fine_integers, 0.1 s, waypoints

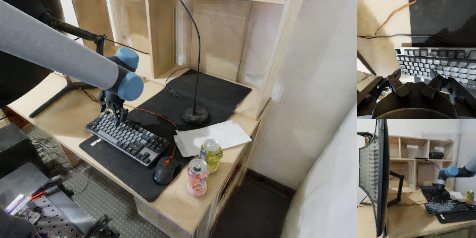R 478 149 71, -24 33 -91, -9 -94 -32, 85. Camera 98 -469 623, 63 44 -64, 58 -82 0
47830,14925,7125,-27791,624,3607,8459

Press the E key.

47902,16644,7149,-27680,616,3636,8476
